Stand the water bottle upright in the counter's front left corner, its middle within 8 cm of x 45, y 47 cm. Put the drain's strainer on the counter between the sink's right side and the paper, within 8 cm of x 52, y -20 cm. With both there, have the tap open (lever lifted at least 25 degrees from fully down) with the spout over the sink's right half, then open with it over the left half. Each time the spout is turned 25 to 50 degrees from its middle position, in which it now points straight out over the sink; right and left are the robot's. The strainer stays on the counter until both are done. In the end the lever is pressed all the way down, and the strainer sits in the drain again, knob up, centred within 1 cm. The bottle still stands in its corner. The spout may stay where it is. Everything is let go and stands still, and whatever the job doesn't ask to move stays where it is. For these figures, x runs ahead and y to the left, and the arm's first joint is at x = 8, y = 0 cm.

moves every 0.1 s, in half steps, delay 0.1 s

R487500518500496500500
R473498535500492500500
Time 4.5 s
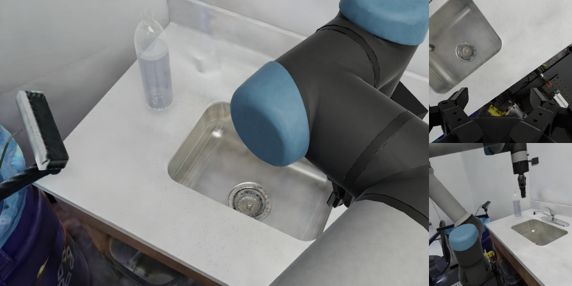C556 R536630322500600501542500409085

R448498571500484500500
R425498602500478500500
R404498630500472500495
R389496649500468500495
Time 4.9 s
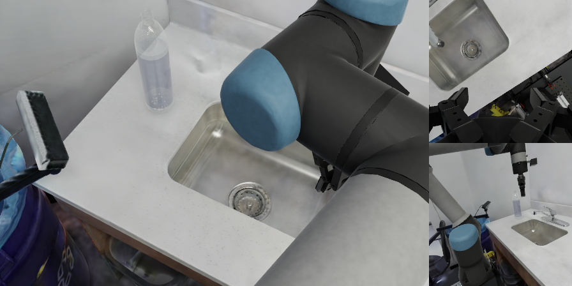C556 R531630329500600501547501412085

R378496661500466500492
R373496667500464500490
R370498672498464499495
R367498673498464499495
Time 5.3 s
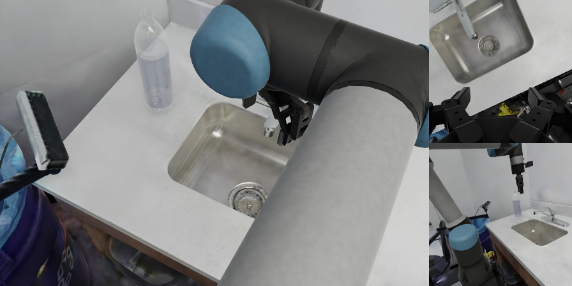C556 R517629348500600501559501419078

R367498673497464500500
R367498673497464500500
R367498673499462502500
R370500672500462500500
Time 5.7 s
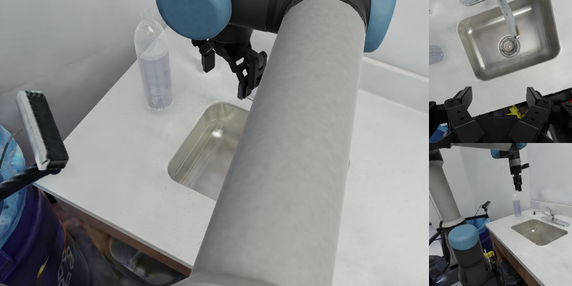C556 R502628369500600500570500429075

R368500671500462500493
R368500671500462500493
R368500671498462499491
R368500671497462500490
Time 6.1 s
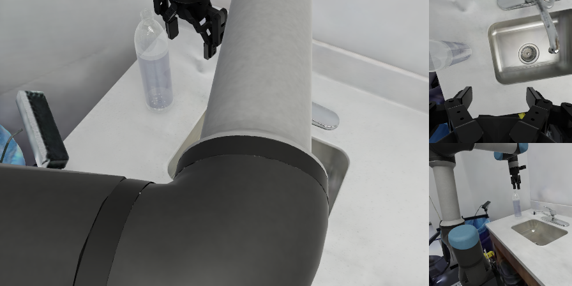C556 R486628390500600501580500441071

R376500660497466500500
R385502649497468500500
R406504617498474499500
R427504590498480499500
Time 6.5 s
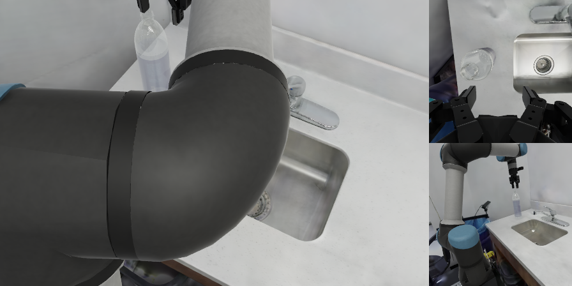C556 R472627409500600500588500453064

R452506557498486499500
R470506533500492500500
R485506516
R492506507
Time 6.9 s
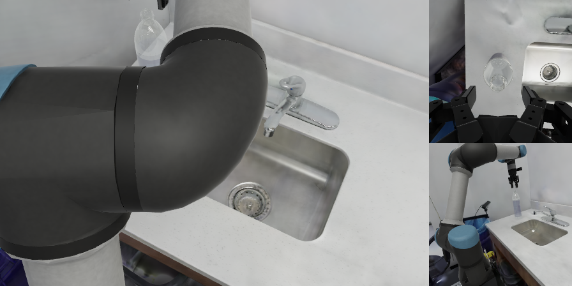C556 R465627418500600500591500459064

R496504502
R497504500
R497504500
hold
hold
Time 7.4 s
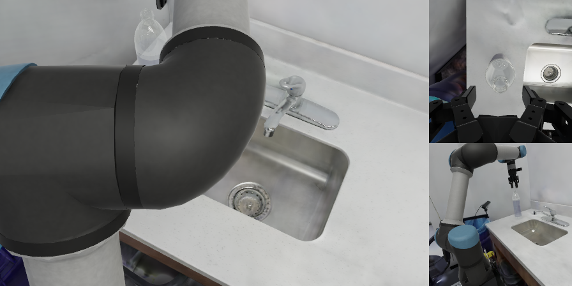C556 R465627419500600501591500459064

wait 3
R501516498
R502534497
R502548497
R502556497
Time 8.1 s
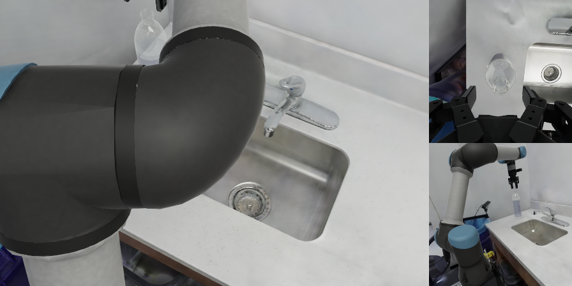C556 R464629419500600500591500460064

R502554497497500500500
R502550497
R502536497499500502460
R501524498500500500460
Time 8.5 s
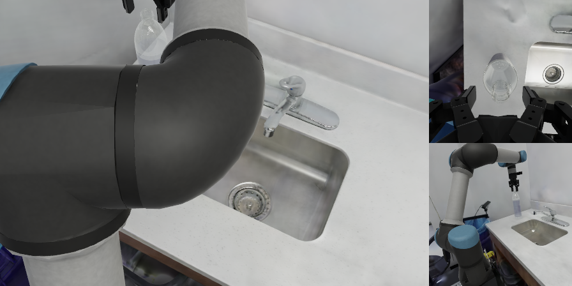C556 R464636418500600500592500460064

R503516500500500500460
R503508500
R503504500500500500460
R504502498500500500465
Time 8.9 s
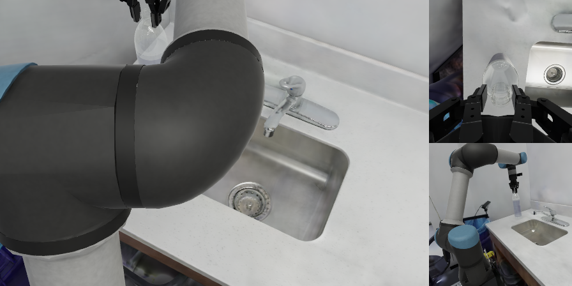C556 R464638418500600500592500460030

R504502498500500500475
R504502498500500500476
R502502497500500500478
R502502497498500499480
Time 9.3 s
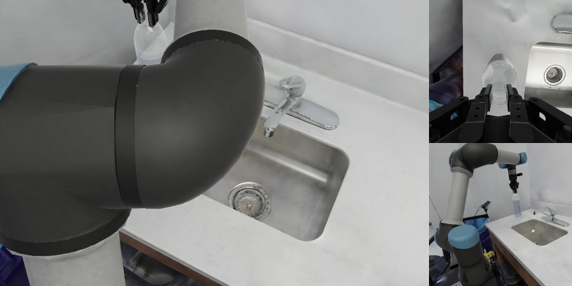C556 R464638419500600500592500460019

R502502497498502499481
R502502497498502499481
hold
hold
hold
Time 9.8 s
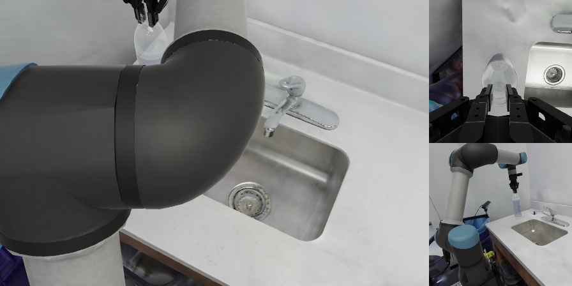C556 R464638418500600500591500460018

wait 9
R500482497
R496462495
R479458471
R460454450
R439462421
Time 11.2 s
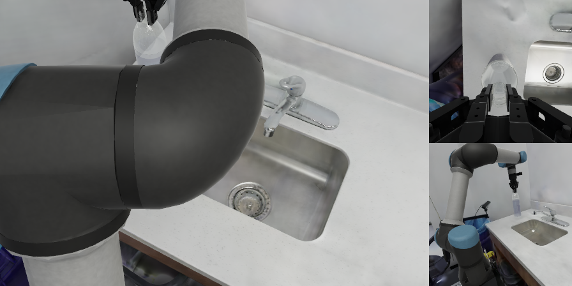C556 R464636417500600499591499459018

R424470402
R415476388
R409482381
R406484379
